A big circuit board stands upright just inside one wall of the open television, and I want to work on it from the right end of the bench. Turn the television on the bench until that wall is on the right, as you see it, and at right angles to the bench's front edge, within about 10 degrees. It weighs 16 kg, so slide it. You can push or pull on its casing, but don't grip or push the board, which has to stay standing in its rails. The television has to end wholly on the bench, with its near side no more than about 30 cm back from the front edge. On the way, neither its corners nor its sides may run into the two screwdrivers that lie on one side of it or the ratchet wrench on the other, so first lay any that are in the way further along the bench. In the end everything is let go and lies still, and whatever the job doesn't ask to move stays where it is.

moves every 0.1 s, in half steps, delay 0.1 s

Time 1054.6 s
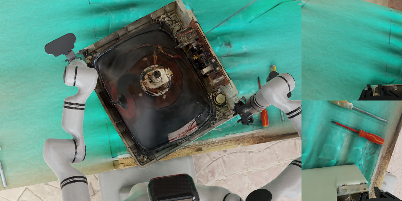C583 R607833262493597477547483413023e641749237 L463835322489591539589492544019e465764238

R541500428478500489500 L613522497499510474500e514506501
R541500428477500489500 L603514495499510476500
R538496437478500489500 L612524488497510471500e512510496
R533492444480500490500 L608530482496508473500e510510495
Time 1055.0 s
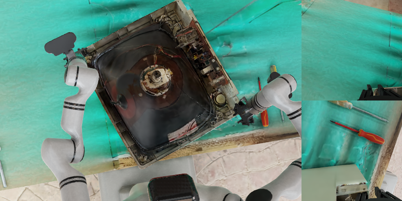C583 R607833262492597477546483413023e641749236 L463834323489591540590492543019e463763238

R531490450482498491500 L599534477492508476500e512512496
R529494453484498492500 L595540471491508475500e512512496
R530498452482498491500 L576534470490504481500
R527498455484498492500 L626562457486508469500e519520495
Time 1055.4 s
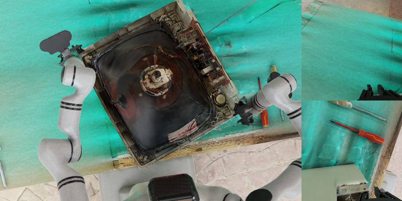C583 R607833262492597477546483413023e641749236 L463832324489590542590491543018e462763238

R524498460488498493500 L570544463488506482500e504510495
R520498465488498493500 L491518479493500502500
R521502463488500493500 L477508493
R521502463488500493500 L485508494
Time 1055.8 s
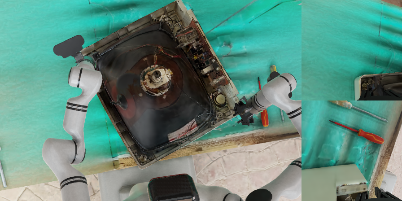C583 R607833262492597477546483413023e641748237 L473838320498593538590485541018e464764238

R521504463488498493500 L487510495
R521504463487498495500 L487512495
R521502463487498495500 L488512493
R500500500500500500500 L500500500500500500500
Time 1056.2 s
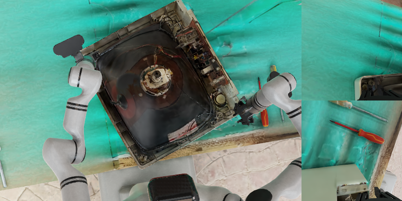C583 R607833262492597476546483413021e641749237 L473838321498593538590485541017e465764238

L500500500
R501500496
R502500494 L493504495
R502500494 L493504495
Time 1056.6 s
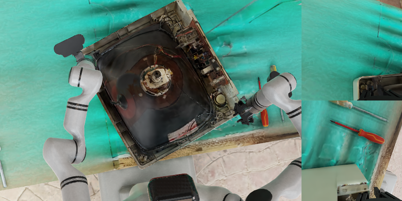C583 R607833262492597477546483413019e640749237 L474838321499592538590484540017e465764238

R502500494 L493504495
R502500494 L493504495
R502500494 L495502496
R502500494 L497502497
R502500494
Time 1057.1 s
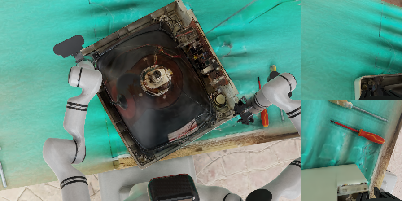C583 R607833262492597477546483413019e640749237 L473838321498593538590485541017e465764238

R502500494
R502500494
R502500494 L500482500
R502500494 L500462500
R502500494 L499450504
R502500494 L499450504
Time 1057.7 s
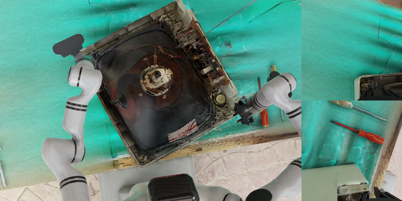C583 R607833262492597477546483413019e640749237 L473833320498593538590485541017e463763238

R502500494 L483464495498498499505
R502500494 L472478489497496501505
R502500494 L472490489
R502500494 L478496491497498501506
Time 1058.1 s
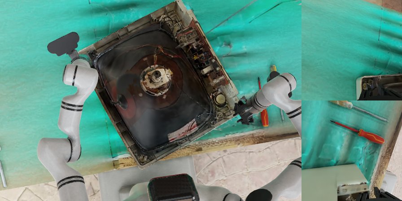C583 R607833262492597477546483413019e640749237 L470827319497593536590486542022e461761239

R502500494 L480498492496498499506
R502500494 L481498493
R502500494 L483500493
R502500494 L485500494497498501500
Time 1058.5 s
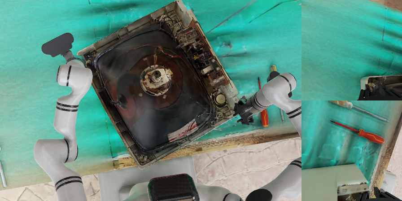C583 R607833262492597477546483413019e640749237 L466827317497594535589486543027e459761238

R502500494 L487498495
R502500494 L487496495
R502500494 L493498497
R502500494 L496500499
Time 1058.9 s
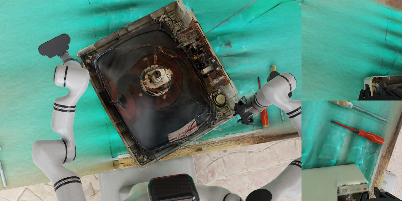C583 R607833262492597477546483413019e640749237 L464827316497594534589488544027e458761238

R502500494
R502500494
R502500494
R502500494
R502500494
R502500494
R502500494
R502500494 L498520499
R502500494 L497542501499498502500
R502500494 L497550497
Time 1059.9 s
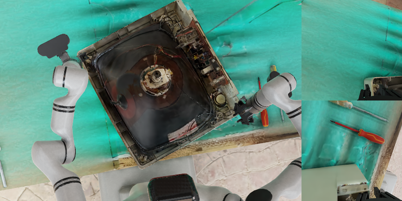C583 R607833262492597477546483413019e640749237 L463831316496594534589488545027e458762238

R502500494 L503542499
R502500494 L501524498
R502500494 L501522496
R502500494 L500522500
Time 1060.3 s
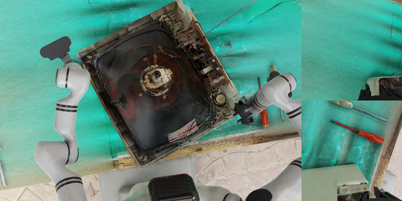C583 R607833262492597477546483413019e640749237 L463837317496594534589488545027e460764237

R502500494 L500522496
R502500494 L503516499500500500495
R502500494 L506516502500500500495
R502500494 L506514502
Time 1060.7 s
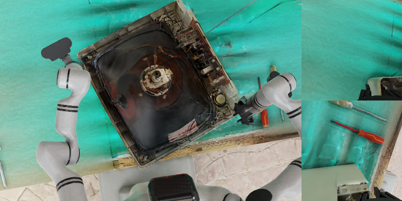C583 R607833262492597477546483413019e640749237 L464840317496594534588487545023e461764237

R502500494 L509510504499500502494
R502500494 L511510504499500502494
R502500494 L511508504
R502500494 L504504501
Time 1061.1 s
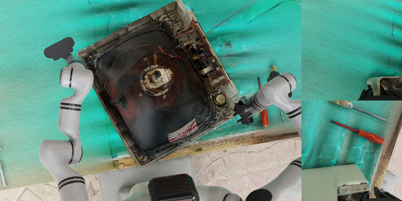C583 R607833262492597477546483413019e640749237 L465842317496594534588488545018e462764237

R502500494
R502500494
R502500494
R502500494
R502500494
R502500494
R502500494
R495506507
R489516517501498498500 L501502503
R490520515501496496500 L501506503
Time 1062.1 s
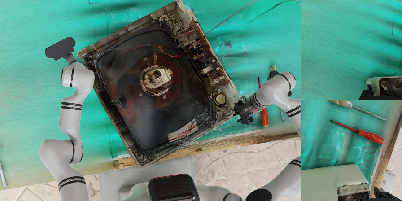C583 R607834262493597475546481414018e639749238 L465842318495594533588488545018e463764238

R495516513503496497514 L501506503
R496508509 L501508503
R496502509502500501495 L501508503
R511500489496500499487 L523500507502502494500
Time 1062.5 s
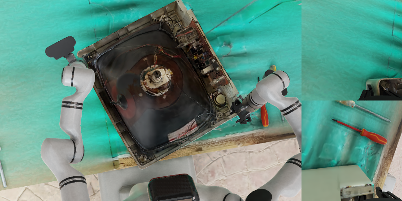C583 R606836263495597475547481414026e638751239 L465843319495594534589489545018e464763238

R524498466493498495491 L545490516504504489500
R528498462491500494500 L559482519508506486500
R534498453487500490500 L571478526510506485500
R535500449485500490500 L574480529508506484500
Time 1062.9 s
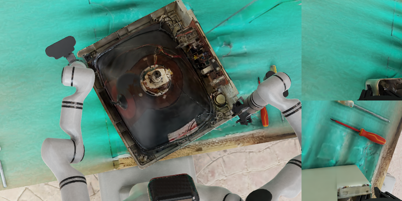C583 R607836261495597475548481414022e639750238 L466843319495594534589488545021e464763238

R538500446485500490500 L578480531509508482500
R536500447484500492500 L576480530511508483500
R534500453484500492506 L570484530511506483500
R531496460487500490500 L564484528508504484506
